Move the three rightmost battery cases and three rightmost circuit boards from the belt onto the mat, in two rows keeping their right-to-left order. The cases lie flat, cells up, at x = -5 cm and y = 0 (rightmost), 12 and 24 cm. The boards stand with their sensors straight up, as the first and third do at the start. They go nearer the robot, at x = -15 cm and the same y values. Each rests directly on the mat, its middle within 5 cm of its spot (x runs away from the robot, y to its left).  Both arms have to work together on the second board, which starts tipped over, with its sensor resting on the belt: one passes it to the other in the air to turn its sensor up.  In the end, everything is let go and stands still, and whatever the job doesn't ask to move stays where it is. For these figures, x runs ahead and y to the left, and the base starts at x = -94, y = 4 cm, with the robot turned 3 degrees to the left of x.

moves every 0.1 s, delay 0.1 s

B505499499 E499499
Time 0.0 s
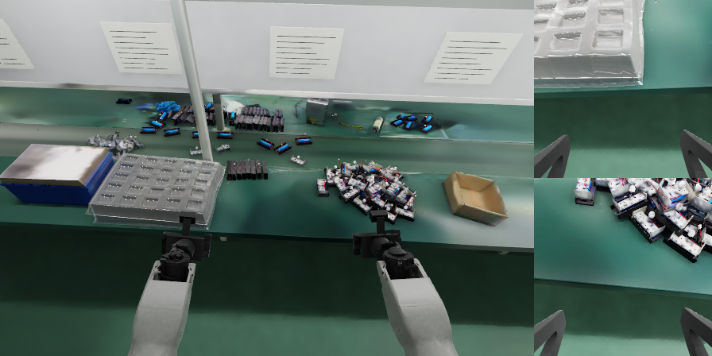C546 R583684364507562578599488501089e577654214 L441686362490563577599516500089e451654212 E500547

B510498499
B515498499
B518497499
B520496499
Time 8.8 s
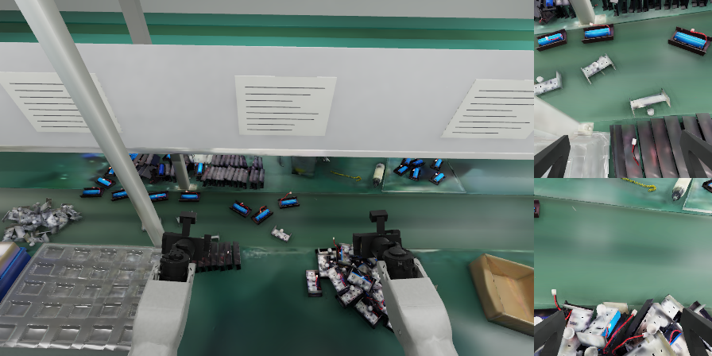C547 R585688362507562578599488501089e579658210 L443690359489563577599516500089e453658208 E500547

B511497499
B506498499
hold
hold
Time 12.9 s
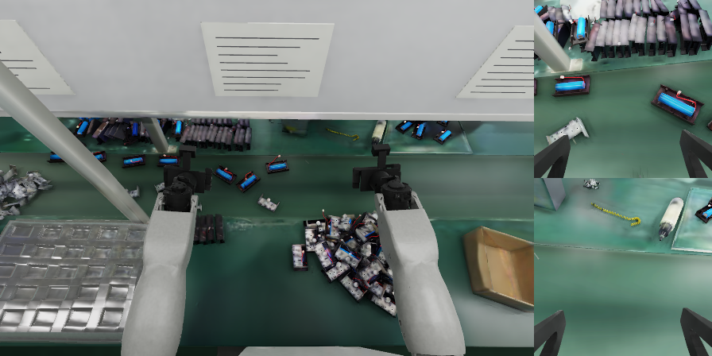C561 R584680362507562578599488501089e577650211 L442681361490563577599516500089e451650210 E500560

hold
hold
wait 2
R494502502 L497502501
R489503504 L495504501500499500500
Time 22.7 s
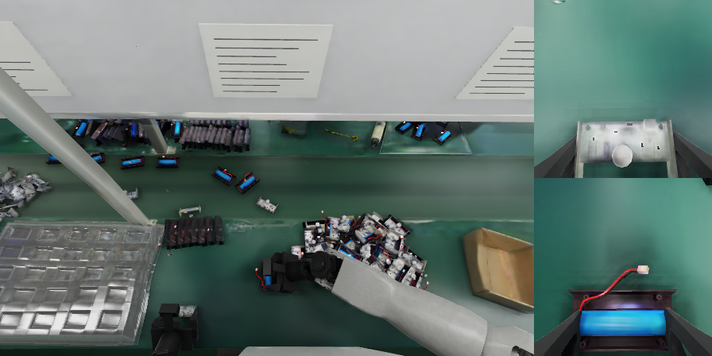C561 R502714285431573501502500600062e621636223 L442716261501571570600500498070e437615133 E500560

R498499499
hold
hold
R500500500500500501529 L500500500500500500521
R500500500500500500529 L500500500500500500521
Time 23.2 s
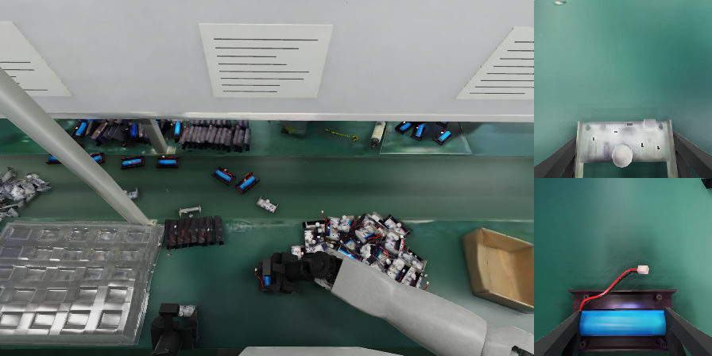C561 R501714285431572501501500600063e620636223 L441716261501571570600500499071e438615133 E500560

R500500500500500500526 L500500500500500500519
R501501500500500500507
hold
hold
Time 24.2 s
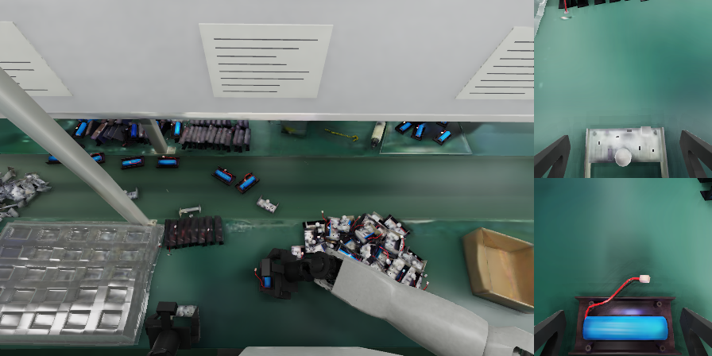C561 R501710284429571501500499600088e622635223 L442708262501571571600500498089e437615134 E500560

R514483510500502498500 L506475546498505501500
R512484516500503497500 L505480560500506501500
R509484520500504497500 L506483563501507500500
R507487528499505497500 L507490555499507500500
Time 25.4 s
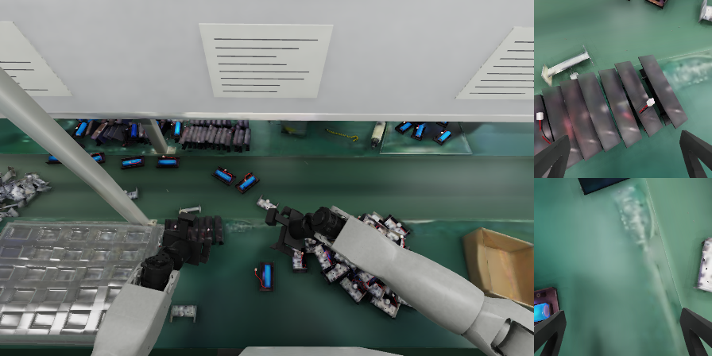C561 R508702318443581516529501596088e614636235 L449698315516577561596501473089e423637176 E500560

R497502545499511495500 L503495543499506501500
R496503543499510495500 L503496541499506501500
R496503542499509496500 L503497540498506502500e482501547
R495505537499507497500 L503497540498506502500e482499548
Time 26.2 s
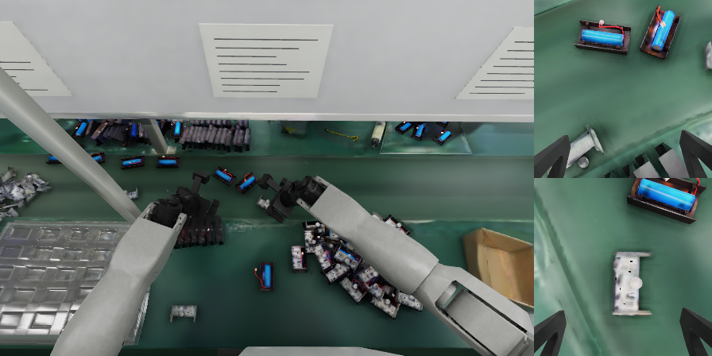C561 R506708344456586524548500588088e597639248 L454697344525581554590500457089e415640210 E500560

R497511508 L503497539499505501500
R498507506 L502499540499505502500
R498504505 L502500539499504502500e497491545
R499501504 L505503539499504501500
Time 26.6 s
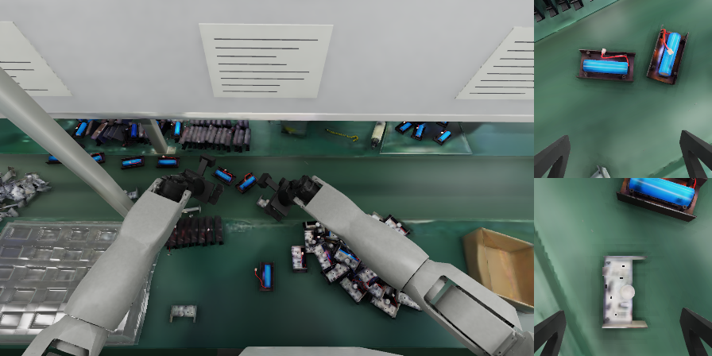C561 R506712346456587524549501587088e594639249 L456699358527583549587501451089e415638227 E500560

R499498503 L503504541499504500500
R499497503 L502513541499504501500
R499497503 L507518540500504501500
R500498503 L511525529499504500500
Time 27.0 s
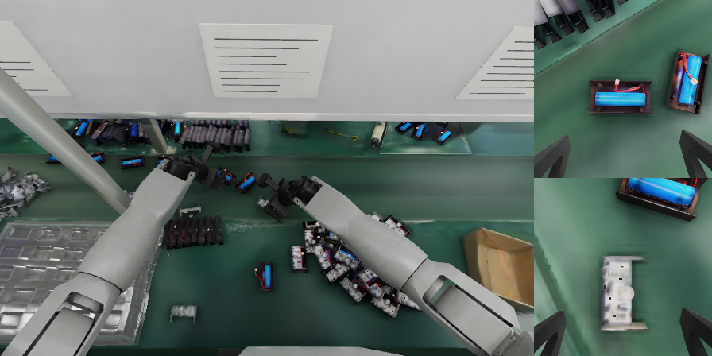C561 R506712347456587524549500587088e593639250 L457704373529584547584501446089e418635243 E500560

R499499501 L511528520499503500500
L505523510
L503517504
L503508501
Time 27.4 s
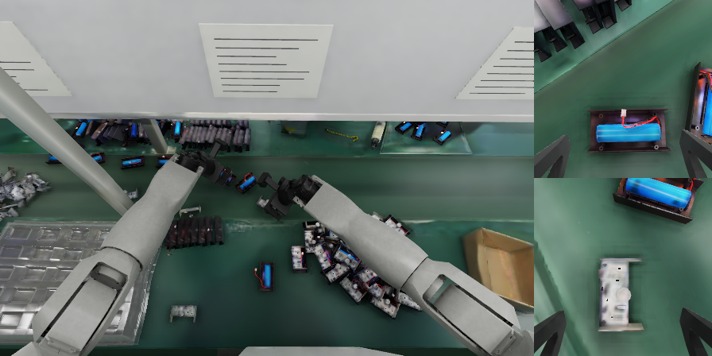C561 R506712347456587525549500587088e593639250 L460712378530584545582501443089e424634252 E500560

L501504499
hold
hold
hold
R496502500500501500467 L500503500
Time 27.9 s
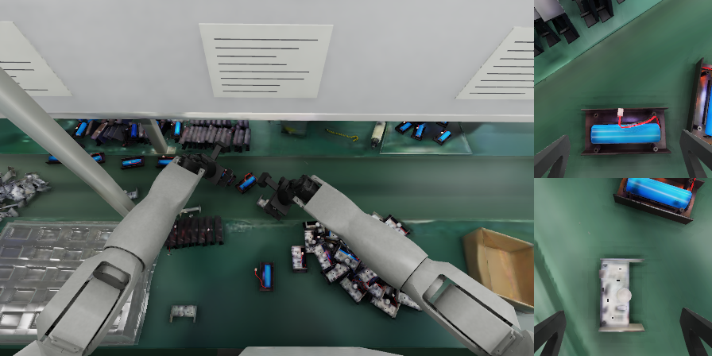C561 R506712347456587525549500587088e593639250 L460714378530584545583500444089e425634252 E500560

R492503499500501500467 L501506501
R488509500500501500480 L502511502
R487515501 L504516502
R490520501 L505515501
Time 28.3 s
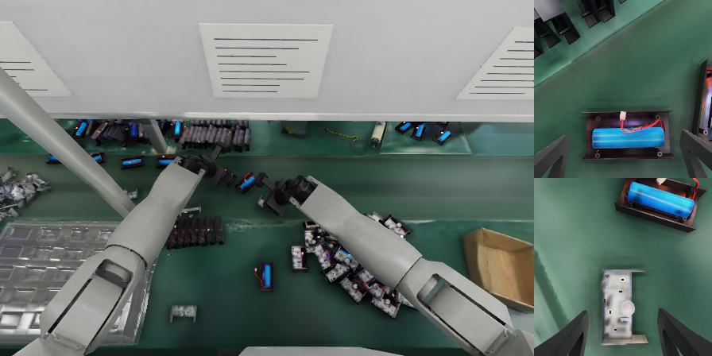C561 R502715348457586526550499587055e589640250 L460717379530584545582501443089e427634253 E500560

R493519501 L505513501
R496514502 L503509501
R498509503 L501506502
R500504503 L501503501
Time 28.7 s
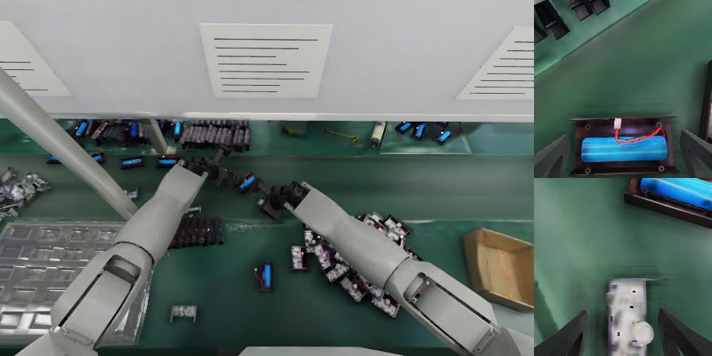C561 R500721347457587525550500587055e585640251 L462721380530584545582500443089e429634255 E500560

R500501503 L501502500
R501499502
R501499502
hold
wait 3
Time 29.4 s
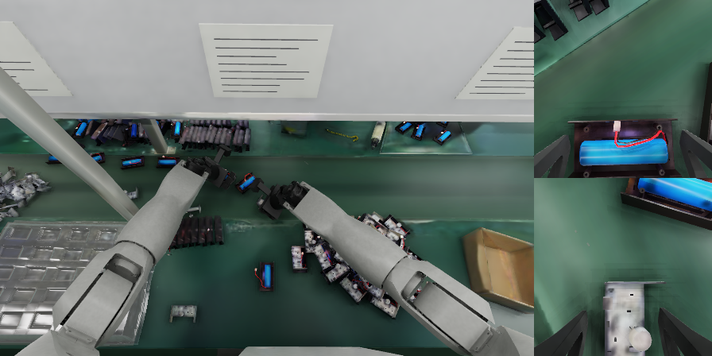C561 R500722348457586525550499587055e584640251 L462721380530584545582500443089e430634256 E500560

hold
hold
R500500500499500500460 L500500500500500500460
R500500500499500500460 L500500500500500500460
R500500500500500500460 L500501499500500499460
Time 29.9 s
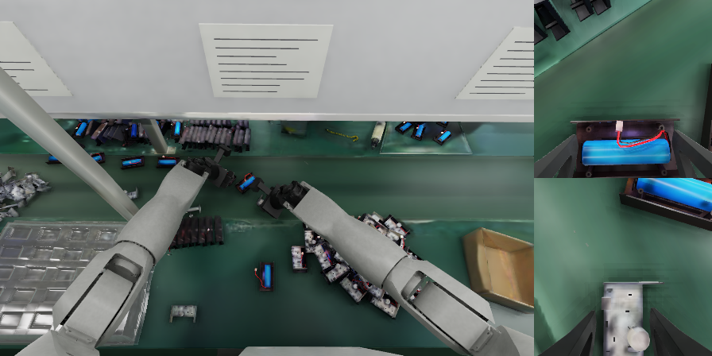C561 R500722348457587525550499587029e584640251 L462721380530584545582501443062e430634256 E500560

R500500499500500500472 L500500499500500499460
R500500499500500500472 L500500500500500500460
R500501499500500500472 L500500500500500500460
hold
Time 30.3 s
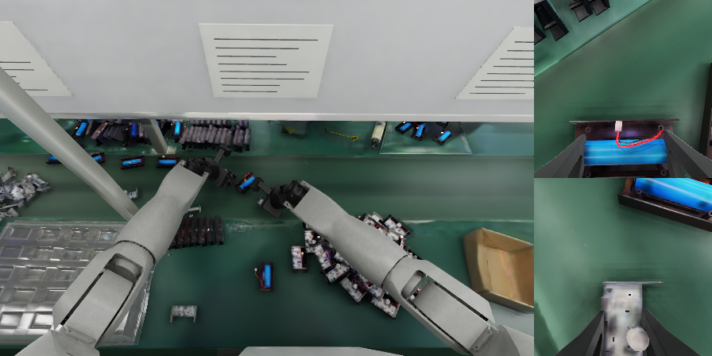C561 R500721348457586525550499587028e585640251 L462721380530584545582501443062e429634255 E500560

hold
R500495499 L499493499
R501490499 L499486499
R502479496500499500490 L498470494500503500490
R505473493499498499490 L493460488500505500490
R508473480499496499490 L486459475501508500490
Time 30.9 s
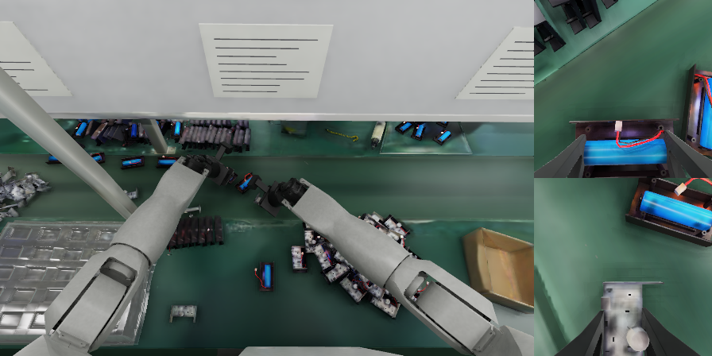C561 R498713347455586525548499588028e588640250 L464711377533584543580499439062e423634251 E500560

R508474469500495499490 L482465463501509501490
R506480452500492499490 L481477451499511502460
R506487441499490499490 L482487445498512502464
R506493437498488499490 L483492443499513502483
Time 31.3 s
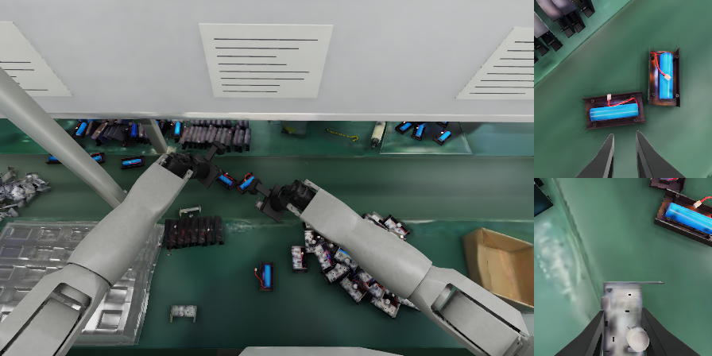C561 R498703328452586519536499593028e598639245 L458698360540583538568500427001e407630241 E500560

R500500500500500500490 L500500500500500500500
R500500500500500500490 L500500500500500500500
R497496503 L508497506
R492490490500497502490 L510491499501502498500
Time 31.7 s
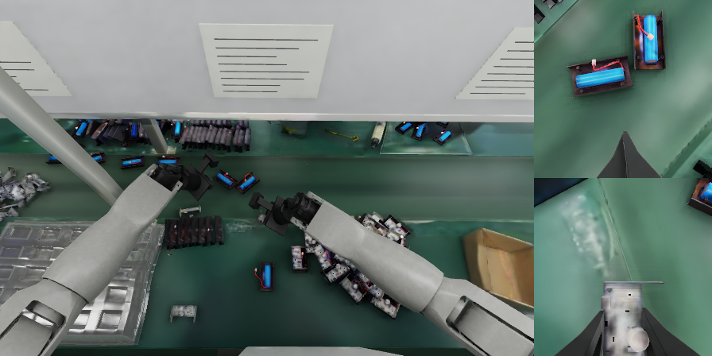C561 R497702326451585518534499594028e602639242 L459698356542583536566500425000e402628236 E500560

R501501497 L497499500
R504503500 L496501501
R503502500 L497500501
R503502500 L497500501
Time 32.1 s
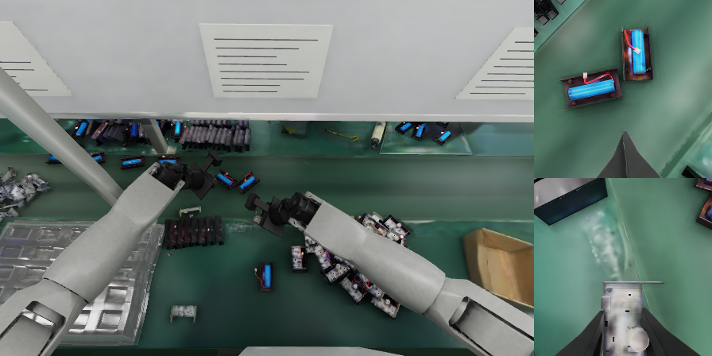C561 R497702325451585517533500594028e603639243 L459698356542583536566499425000e402628236 E500560

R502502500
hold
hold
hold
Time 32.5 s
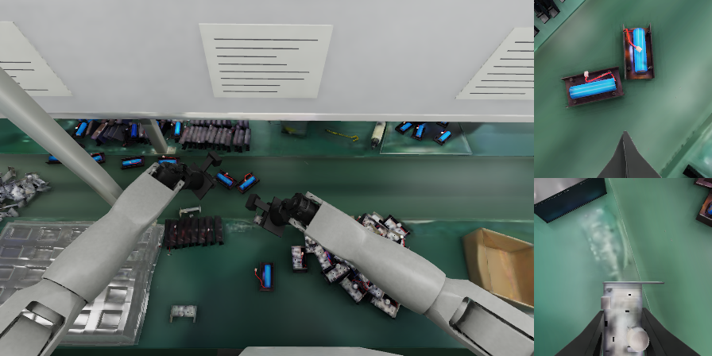C561 R498702325451586518533500594029e603639242 L458698356542583536566500425000e402628236 E500560

hold
R500499493 L500502503500500500540
R501497485500499500490 L500504505500499500540
R502496465499496500490 L502509512500497500540
R502494451499495499490 L506511518500496500540
R503496435499492499490 L509516525500493500535
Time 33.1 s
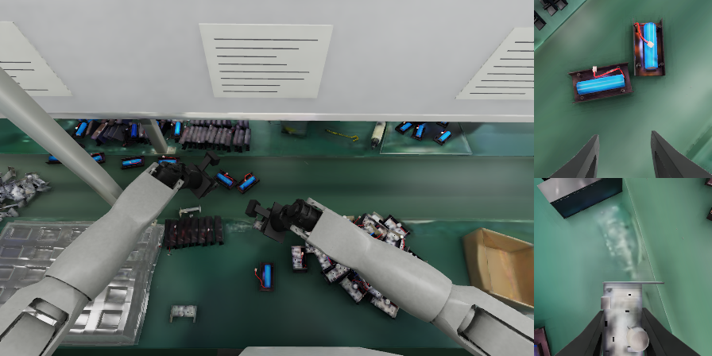C561 R498700311451586516528499596029e609638236 L457702361538584538570500429063e407630240 E500560

R504498426499490499490 L509518529501491500522
R505501423499489499490 L509520526500491500507
R506504425499488499490 L510519522500493499500
R504510428499489499490 L508516517500495499500
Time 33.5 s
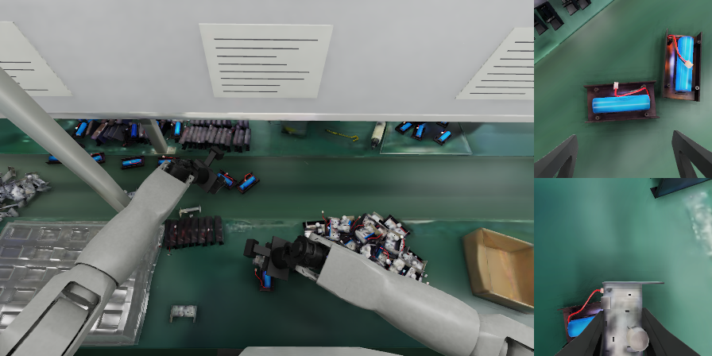C561 R499701282451587507513499599029e618637225 L458710370533584542578500438076e416633245 E500560

R503515431499489500490 L507513514
R502520442499492501490 L506509509
R502523450499494500490 L504506506
R501523469500496500490 L504503503
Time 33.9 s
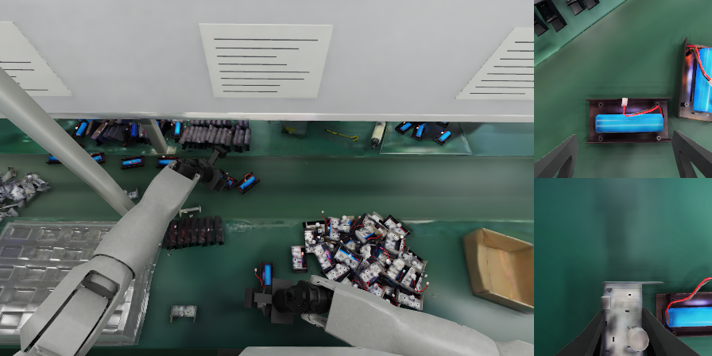C561 R499708261450587501503500600029e623635219 L459714373533584543579500439076e420634248 E500560

R500522483 L504501501
R500517494e495504491 L505500501
R498512500e494504493 L505499501
R496505500 L504499501
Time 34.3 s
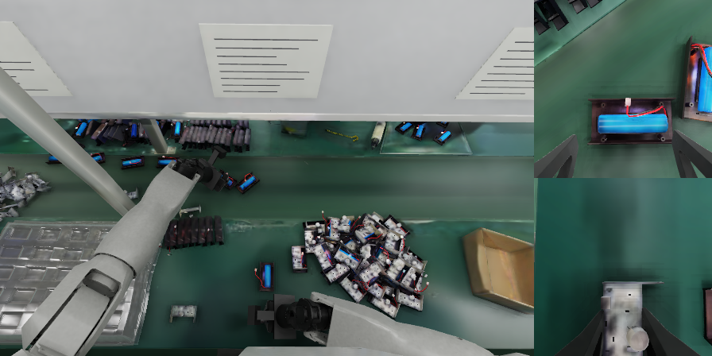C561 R502716258452588502502499600029e623635215 L459714373533584543579500439076e421634249 E500560

R494500497 L503499500
R494498498 L503499500
R496499498 L502500500
R496498498
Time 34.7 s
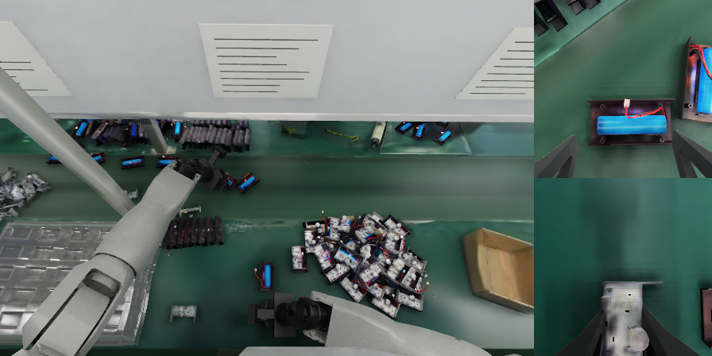C561 R501716258451587502502499600028e622636214 L459714373533584543579500439076e421634249 E500560

R497499498
R498499499
hold
hold
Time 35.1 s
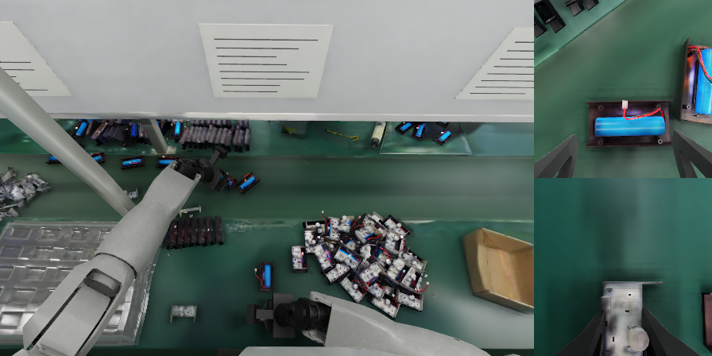C561 R500716257450587501501499600028e622636214 L459714373533584543579500439076e421634249 E500560

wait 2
L503504501
L507507503
L509513504
L510517504
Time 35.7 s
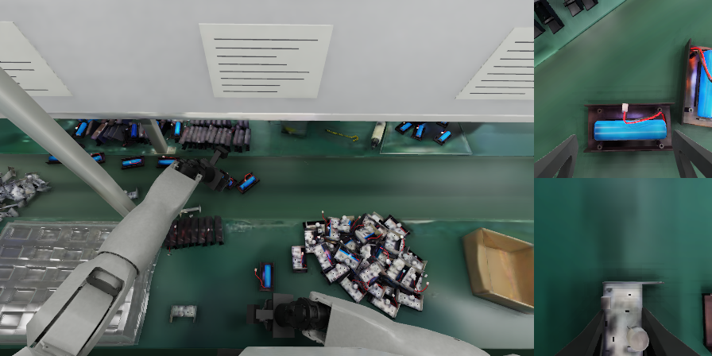C561 R500716257450587501501499600028e622636214 L461717374533584543579500438076e423634250 E500560

L506514503
L503510503
L500505502
L499502502
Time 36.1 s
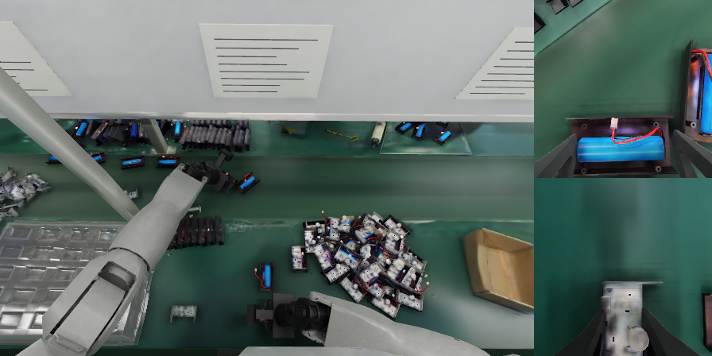C561 R500716257450587501501499600028e622636214 L463721375533584543579500438076e427635252 E500560

hold
hold
hold
L500501500500500501460
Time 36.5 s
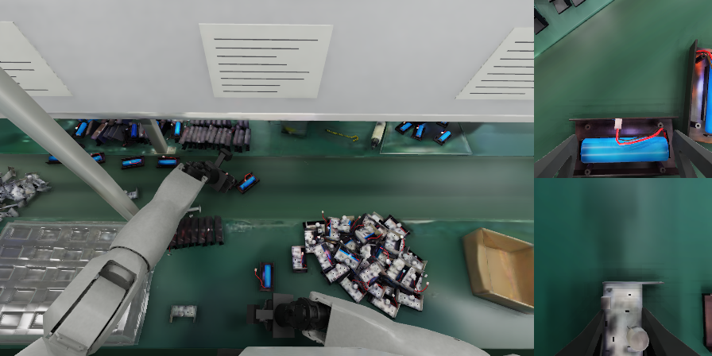C561 R500716257450587501501499600028e622636214 L463721375533584543579500439070e427635253 E500560

L499501500500500501460
L500501499500500500460
L501500499500500500460
L500500499499500500460
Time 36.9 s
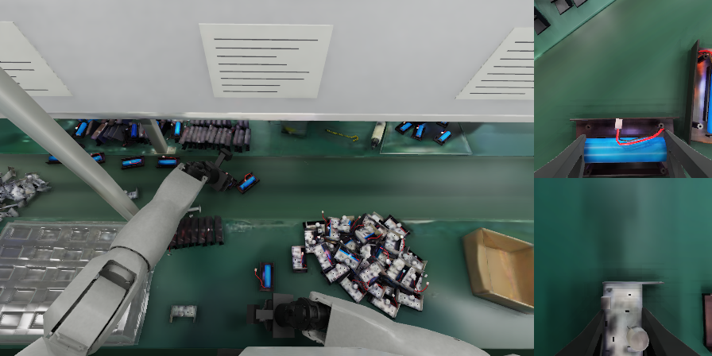C561 R500716257450587501501499600028e622636214 L463721376533584543579501438062e427635253 E500560

L500500500500500500460
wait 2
L500493499
L499486499
L498469497500503500490
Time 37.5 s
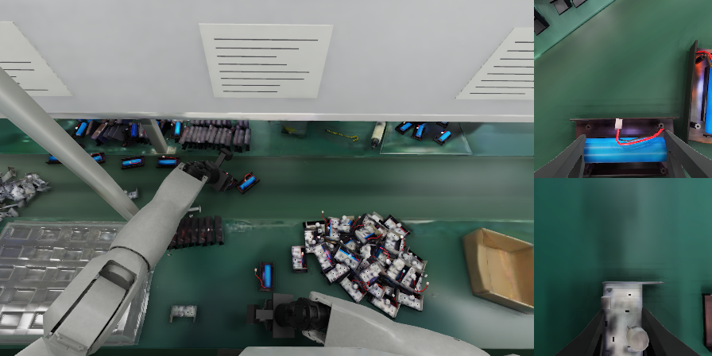C561 R500716257450587501501499600028e622636214 L464719375533584543578501438062e424634252 E500560

L493458494500505500490
L488453484501507500490
L485454474501509501490
L485463461500511500490
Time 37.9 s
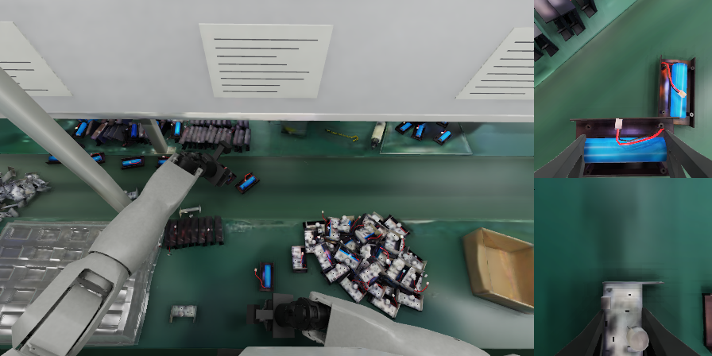C561 R500716257450587501501499600028e622636214 L463701370538584540572501431062e414631246 E500560

L483474453499511501490
L483485447499512501490
L485490444500513501490
L485494441500515501490
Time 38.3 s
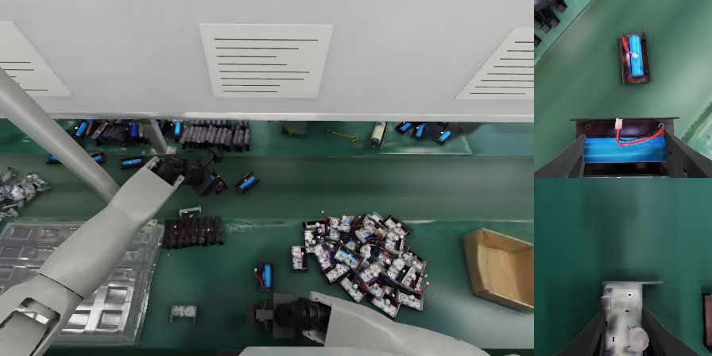C561 R500716257450587501501499600028e622636214 L459692352543584533559501420062e397624235 E500560

L485498438499516501490
L484500437499517501490
L483500437500517501490
L483501433500517501490
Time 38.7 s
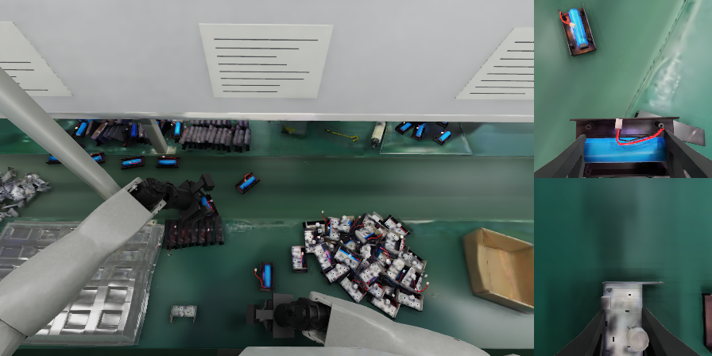C561 R500716257450587501501499600028e622636214 L455691328550584522539501408062e383614222 E500560

L484502431499518501490
L484508428499518501490
L484511430499517501490
L485521436499514501490
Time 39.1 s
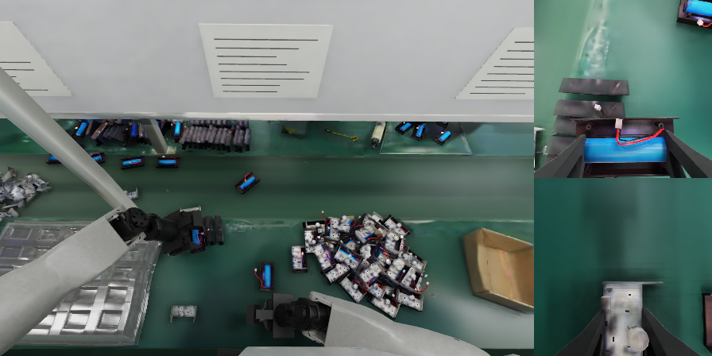C561 R500716257450587501501499600028e622636214 L450693302554584509516501401062e372602213 E500560

L486529444499512501490e492487480
L492535463500509500490e503505486
L496539474499507500490
L499534490499504500490
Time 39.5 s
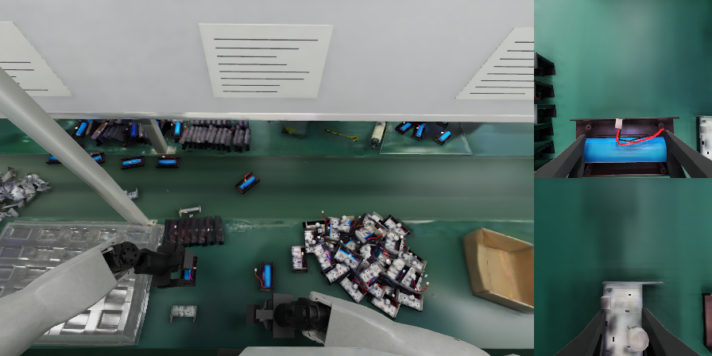C561 R500716257450587501501499600028e622636214 L445709282553585499501499400062e371600207 E500560

L501525500
L502513507
L501509506
L500504503
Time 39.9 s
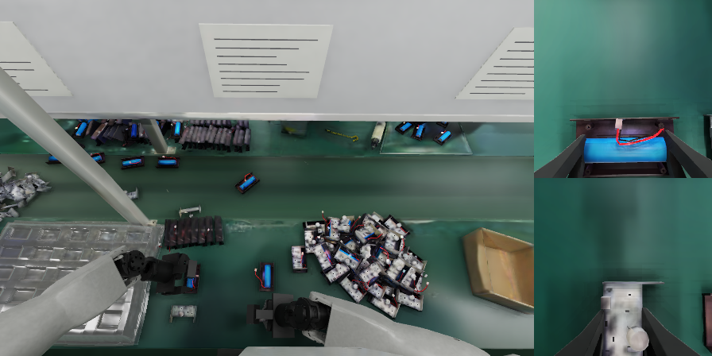C561 R500716257450587501501499600028e622636214 L446715283554584499500499400062e374605206 E500560

L499501503
L500499503
L500498502
L500498502
L499499502
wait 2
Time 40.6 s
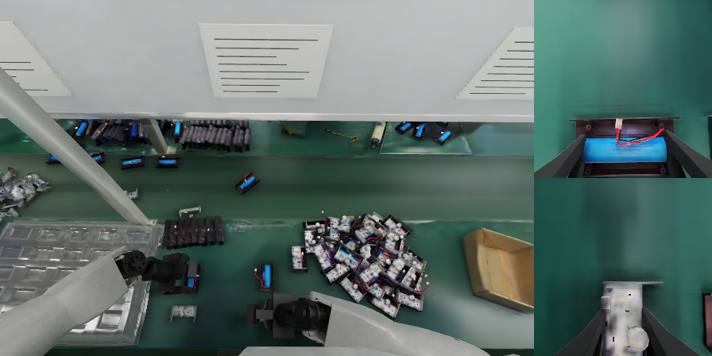C561 R500716257450587501501499600028e622636214 L446715283554584499500499400062e374605207 E500560

hold
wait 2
R500500500500500500522 L500500500500501500530
R500500500500500500522 L500500500500501500529
R500501500500500500520 L500500501500500500527
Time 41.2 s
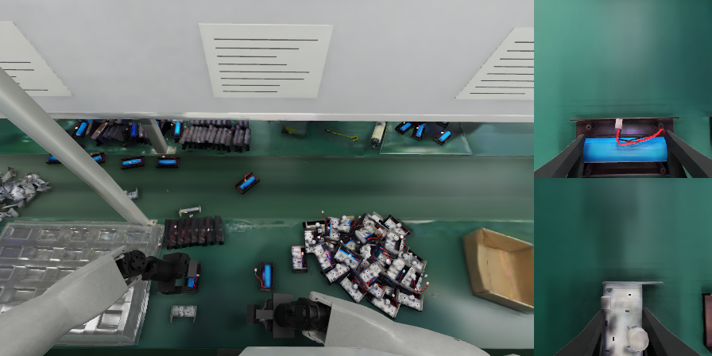C561 R500716257450587501501499600045e622636214 L446715284554584500499500400082e374605207 E500560

L500500499500500500508
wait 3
R501497500 L498494500
R502493500 L496487500
R506487502 L493473505500499500500
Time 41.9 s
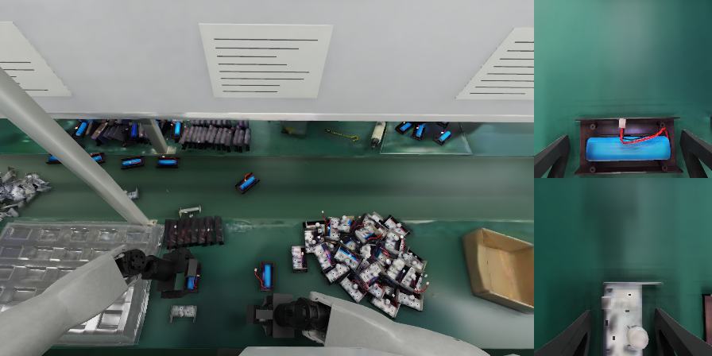C561 R500715257450586501501499600048e622636214 L446713284554584500499500400089e373603207 E500560

R509481505 L490463508500498500500
R517481514500503499500 L496463521500496500500
R521482522501506499500 L503469532500494500500
R525482531502510500500 L518481547501490499500
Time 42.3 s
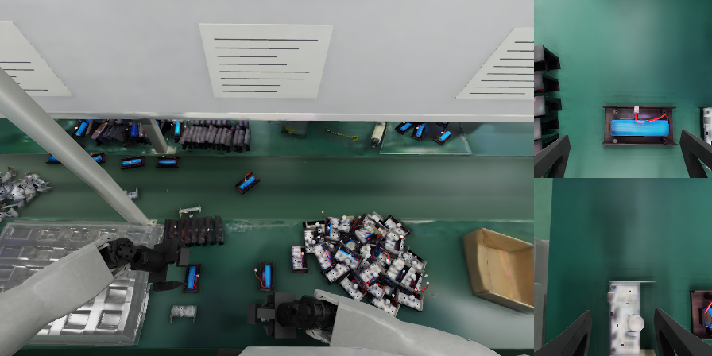C561 R502707261448585502504500600048e626634214 L444700291554584502505499400089e371600209 E500560

R526483532501513501500 L528486559502488498500
R526486531501516501500 L533492563502486497500
R526488530500518501500 L532497561502486497500
R524489529500519502500 L530501557501485497500
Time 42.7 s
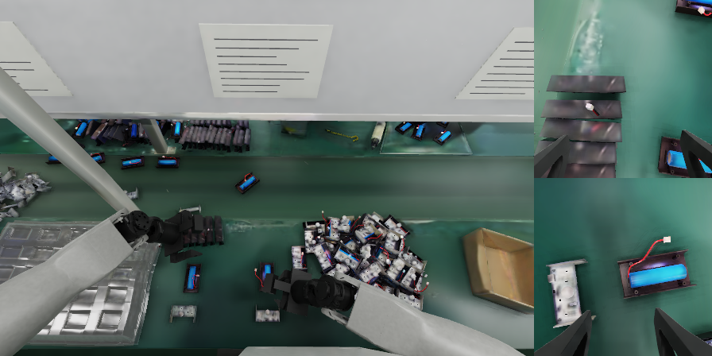C561 R511699276447583516525498597048e629632210 L454697313554583513523500403089e379611216 E500560

R523490529500519502500 L529502556501485497500
R522492529500519502500 L530502555502486497500
R521492529500519502500 L529502555502486497500
R518491530501519503500 L529502554501486497500e545531525
